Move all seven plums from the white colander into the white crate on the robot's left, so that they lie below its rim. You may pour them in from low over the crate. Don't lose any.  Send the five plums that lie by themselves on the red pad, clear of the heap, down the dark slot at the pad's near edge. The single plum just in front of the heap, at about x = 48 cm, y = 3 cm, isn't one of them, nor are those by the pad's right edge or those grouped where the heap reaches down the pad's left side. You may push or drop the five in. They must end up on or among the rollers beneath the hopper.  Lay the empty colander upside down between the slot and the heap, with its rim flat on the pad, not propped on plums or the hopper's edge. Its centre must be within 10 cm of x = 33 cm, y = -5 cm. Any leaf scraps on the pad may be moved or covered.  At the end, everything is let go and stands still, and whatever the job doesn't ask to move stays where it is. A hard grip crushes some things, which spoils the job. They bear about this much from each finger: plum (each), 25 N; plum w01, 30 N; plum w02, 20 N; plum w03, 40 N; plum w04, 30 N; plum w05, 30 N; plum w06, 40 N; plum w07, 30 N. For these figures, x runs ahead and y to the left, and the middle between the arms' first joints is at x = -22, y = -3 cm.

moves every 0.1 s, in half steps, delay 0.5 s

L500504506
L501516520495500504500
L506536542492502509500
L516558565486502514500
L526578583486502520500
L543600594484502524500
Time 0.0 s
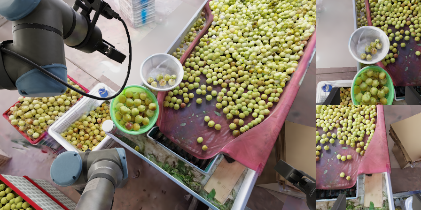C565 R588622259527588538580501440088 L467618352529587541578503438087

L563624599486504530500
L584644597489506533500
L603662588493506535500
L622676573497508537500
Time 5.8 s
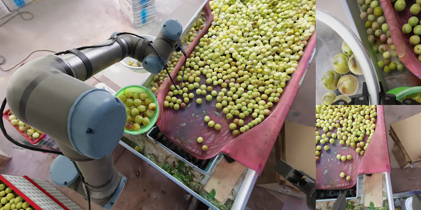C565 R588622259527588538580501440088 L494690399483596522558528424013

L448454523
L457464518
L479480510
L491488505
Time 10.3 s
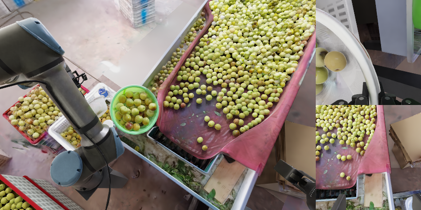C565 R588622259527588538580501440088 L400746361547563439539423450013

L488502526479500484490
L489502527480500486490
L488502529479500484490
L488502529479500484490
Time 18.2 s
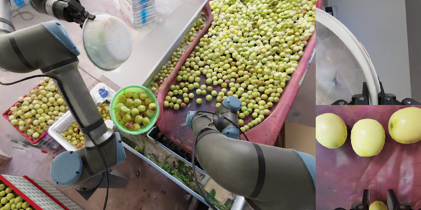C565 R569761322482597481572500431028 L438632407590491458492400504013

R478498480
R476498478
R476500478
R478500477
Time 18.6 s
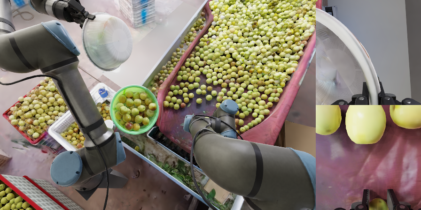C565 R565763318482597481572500431028 L438632407590491458492400504013

R478500480
R476498478
R476500478
R478500477
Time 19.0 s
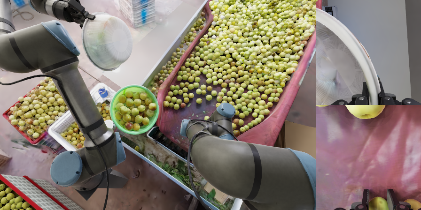C565 R561763314482597481572500431028 L438632407590491458492400504013

R479500478
R478498480
R476500478
R476500478
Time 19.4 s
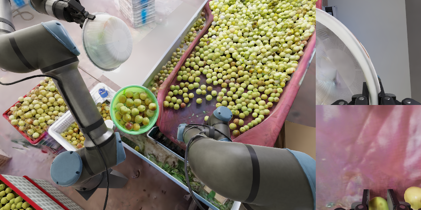C565 R557763309482597481572500431028 L438632407590491458492400504013

R476500478
R490488488499500498512
R500476494497500497512
R535460504496500495512
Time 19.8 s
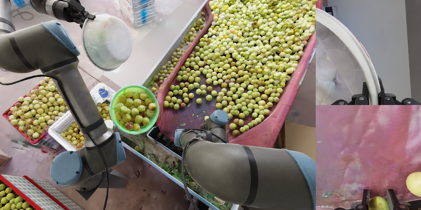C565 R553763305482597481572500431028 L438632407590491458492400504013

R557452509495498494500
R576448512494498492500
R574448511494498492500
R567452509495498494500
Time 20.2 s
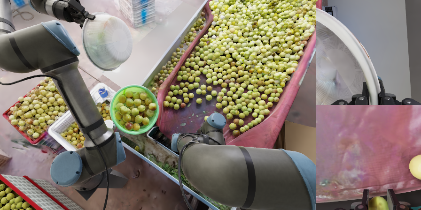C565 R551762302483597480572498431038 L438632407590491458492400504013

R562456508495498494500
R536474506
R517488504
hold
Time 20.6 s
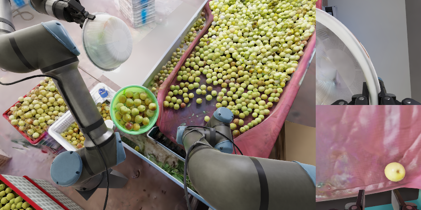C565 R562753304487596476573493432040 L438632407590491458492400504013

hold
R505508506500500500485
R507516512500500500485
R513526515500500500485
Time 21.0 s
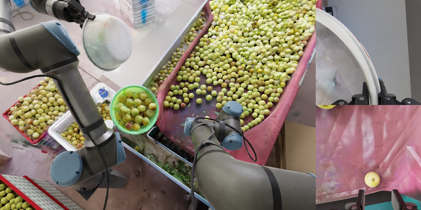C565 R570748304490596474573489432040 L438632407590491458492400504013

R512528514
R513528512
R512528514
R512530511
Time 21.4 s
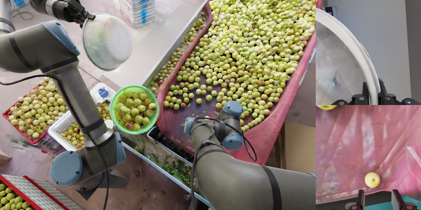C565 R570749306490596474573489432027 L438632407590491458492400504013

R509530511
R508532506
R506532508
R499528496
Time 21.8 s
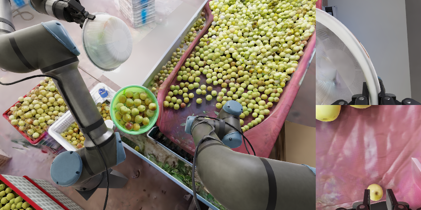C565 R572754308490596474573489432025 L438632407590491458492400504013

R491520489
R483512477
R479508478
R477504475
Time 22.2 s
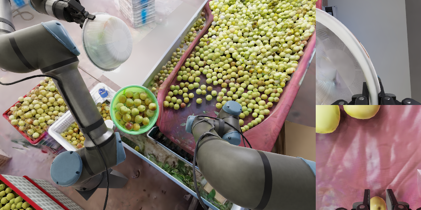C565 R574759310490596474573489432025 L438632407590491458492400504013

R478500477
R478500477
R478500477
R478500477
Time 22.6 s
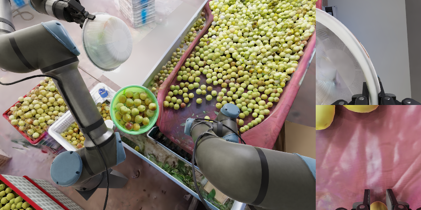C565 R571762307490596474573489432025 L438632407590491458492400504013

R478500477
R478500477
R478502477
R478500477
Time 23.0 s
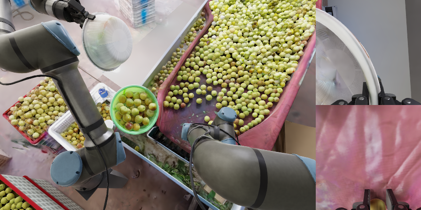C565 R567762303490596474573489432025 L438632407590491458492400504013

R478500477
R488488489501498502515
R499478498501498502515
R518464524503496503515
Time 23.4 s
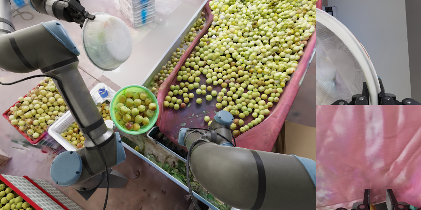C565 R564762298490596474573489432025 L438632407590491458492400504013

R532456541
R542450556503496503500
R542448556503496503500
R540454550
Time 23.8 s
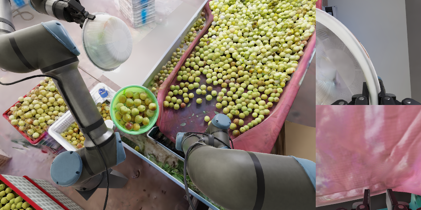C565 R561761296490596474574490433036 L438632407590491458492400504013

R536458546501496502500
R519476526
R509490511
hold
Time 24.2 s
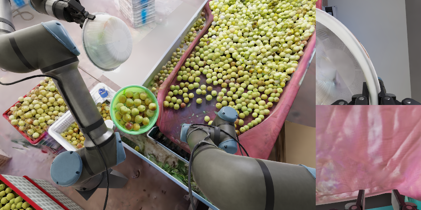C565 R567752304489596475575492435040 L438632407590491458492400504013

hold
hold
R509500514
R530500548503496503500
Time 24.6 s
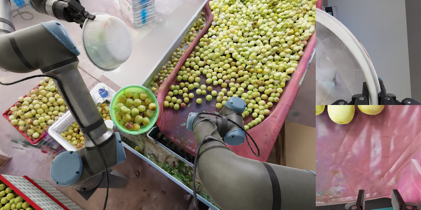C565 R572747310488596475576493436040 L438632407590491458492400504013

R559502589504492505500
R581504615505490506500
R590506615505490506500
R584506597505490506500
R558506563502494506500
R526504528
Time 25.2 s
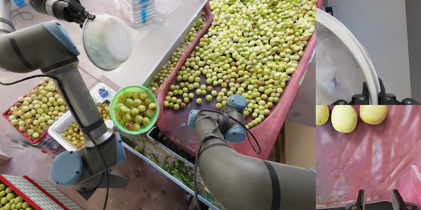C565 R577747318488596477578495438040 L438632407590491458492400504013

R505502506
hold
hold
hold
